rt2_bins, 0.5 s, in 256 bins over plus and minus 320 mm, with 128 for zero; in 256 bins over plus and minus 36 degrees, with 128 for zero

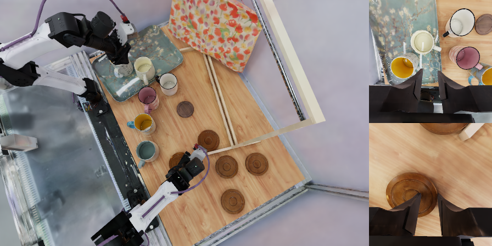R 272 -230 22, 38 25 -89, 50 -86 -3, 38. L 242 286 244, 58 1 -81, 1 -100 -1, 35. Camera 253 -221 931, 11 20 -97, 89 -46 0

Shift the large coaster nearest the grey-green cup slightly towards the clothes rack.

0 133 128 142 126 134 129 255 128 128 128 128 128 128 158
